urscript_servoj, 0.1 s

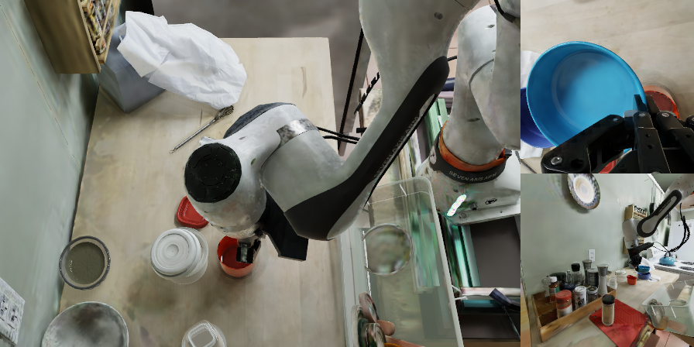R joints 7 0 21 -138 -10 123 46, 383 173 131, -15 -24 -96, 17 95 -27, 4. Camera 375 600 1012, 1 -53 -85, -100 -1 0
servoj([0.1299, -0.0001, 0.3688, -2.4077, -0.1812, 2.1552, 0.7970])
rq_move(244)

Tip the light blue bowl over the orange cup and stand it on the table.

servoj([0.1431, 0.1151, 0.3817, -2.2652, -0.1630, 2.0440, 0.7347])
rq_move(254)
